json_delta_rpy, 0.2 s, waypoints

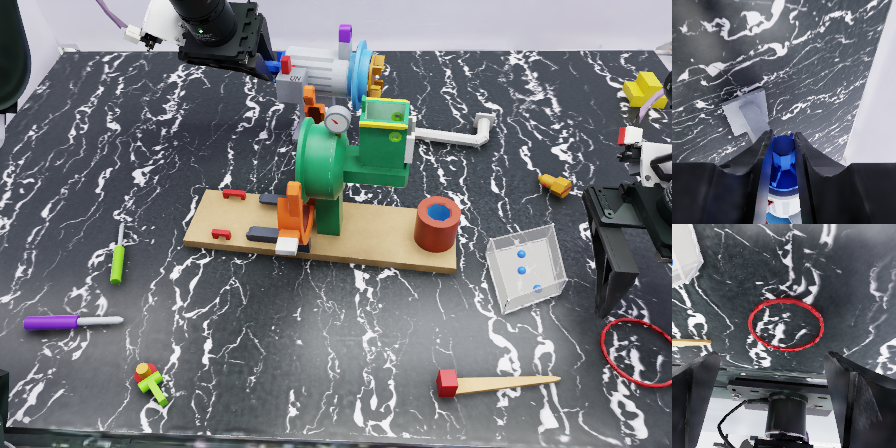R 188 -291 58, 1 9 -100, 2 -100 -9, 90. L 527 143 106, 49 -8 -87, 86 -12 50, 19. Camera -104 -8 483, 67 5 -74, 6 -100 -2

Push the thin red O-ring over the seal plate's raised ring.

{"right": {"position": {"x": -12.4, "y": -4.9, "z": -7.9}, "rotation": {"roll": -4.1, "pitch": 1.0, "yaw": -1.0}}, "left": {"position": {"x": 0.2, "y": -0.1, "z": -0.1}, "rotation": {"roll": 0.0, "pitch": -0.1, "yaw": 0.0}, "grip": 0.00}}
